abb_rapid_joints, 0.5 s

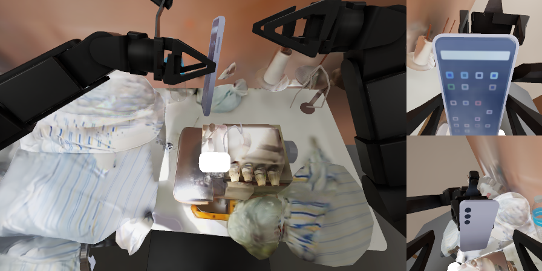R joints -31 25 15 -102 -99 23 68, 518 -77 403, 7 100 -4, 88 -8 -47, 99. L joints 50 -41 -61 101 101 -24 -35, 502 19 346, 0 -99 -16, -84 -9 53, 79. Torso joints 40. Base. Camera 215 25 577, 49 0 -87, 0 -100 0
T_ROB_R: MoveAbsJ [-30.6,24.7,15.0,-101.9,-99.0,22.9,68.1], vmax, fine, tool0;
T_ROB_R: g_MoveTo 99.3;
T_ROB_L: MoveAbsJ [50.3,-41.2,-61.2,101.0,100.9,-24.3,-35.1], vmax, fine, tool0;
T_ROB_L: g_MoveTo 78.6;
Set_torso [40.0];
Set_base [0.0,0.0,0.0];

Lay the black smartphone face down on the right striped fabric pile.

T_ROB_R: MoveAbsJ [-31.4,24.6,16.4,-100.5,-100.8,24.1,67.6], vmax, fine, tool0;
T_ROB_R: g_MoveTo 100.0;
T_ROB_L: MoveAbsJ [48.8,-39.8,-59.8,100.0,101.0,-28.6,-32.0], vmax, fine, tool0;
T_ROB_L: g_MoveTo 38.3;
